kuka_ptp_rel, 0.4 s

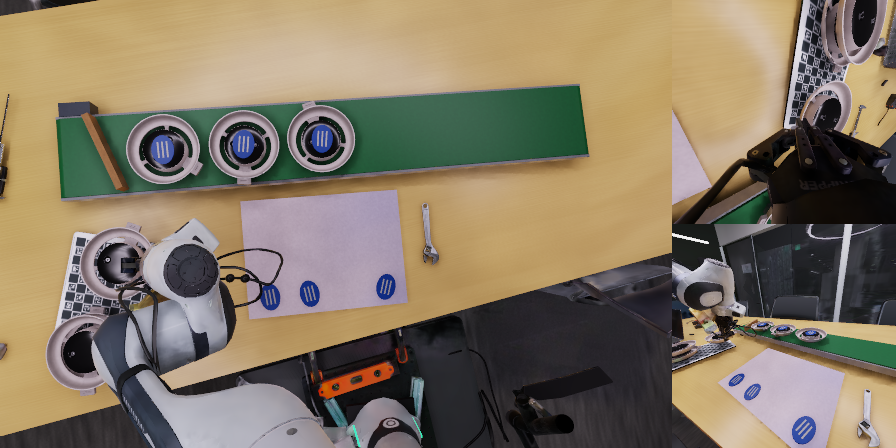R joints 31 19 14 -122 38 157 14, 448 472 80, 2 46 -89, 7 88 46, 7. Camera 459 171 893, 5 -10 -99, -8 -99 9

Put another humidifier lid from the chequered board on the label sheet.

PTP_REL {A1 -8.33, A2 -8.01, A3 -1.91, A4 -9.25, A5 6.58, A6 -4.52, A7 -14.55}
GRIP(0.6)
